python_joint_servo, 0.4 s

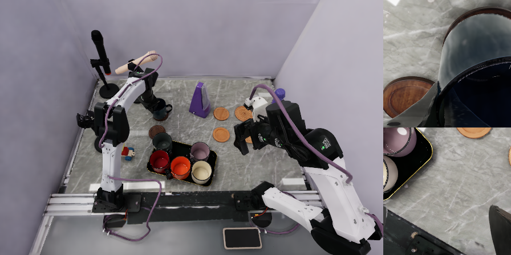R joints 30 54 81 -74 -1 0, 170 -202 303, 60 36 -71, 51 -86 0, 88. L joints -16 131 118 -69 -11 -54, 449 191 76, 18 15 -97, 64 -77 0, 7. Camera -124 7 858, 51 -3 -86, -2 -100 2
right.servo_j([0.525, 0.944, 1.415, -1.286, -0.022, 0.007])
right.gripper.move(0.088)
left.servo_j([-0.275, 2.291, 2.056, -1.210, -0.199, -0.942])
left.gripper.move(0.007)

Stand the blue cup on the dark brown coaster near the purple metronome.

right.gripper.move(0.089)
left.servo_j([-0.275, 2.289, 2.059, -1.215, -0.212, -0.939])
left.gripper.move(0.000)
